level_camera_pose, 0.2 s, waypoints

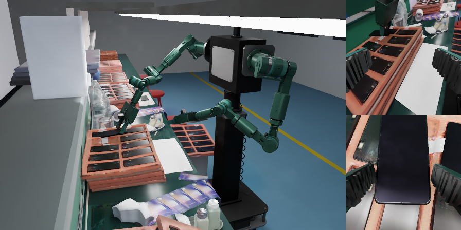R -321 664 1573, -47 85 -24, -44 1 90, 76. L 14 555 1411, -67 43 61, 72 18 67, 80. Camera 841, 0 34 94, 100 0 0
R420666643453585476456501590076 L503639603433543561572518567080

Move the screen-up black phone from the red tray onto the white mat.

R429660643457585470442500582060 L504639603433543561572518567080
